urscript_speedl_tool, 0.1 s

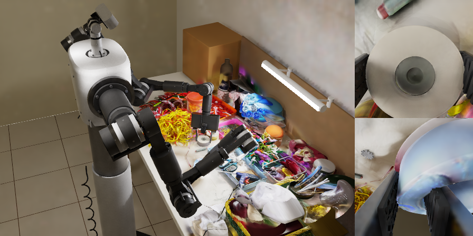R 134 1201 1405, -41 86 31, -60 0 -80, 20. L 139 1316 1720, -7 94 -32, -98 0 22, 68. Camera 1342, 0 56 83, 100 0 0

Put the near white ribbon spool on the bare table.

speedl(in_tool([0.000, 0.000, 0.000, 0.00, 0.00, 0.00]), a=5) # right
rq_move(237) # right
speedl(in_tool([0.012, 0.002, 0.009, 0.02, 0.04, -0.02]), a=5) # left
rq_move(79) # left
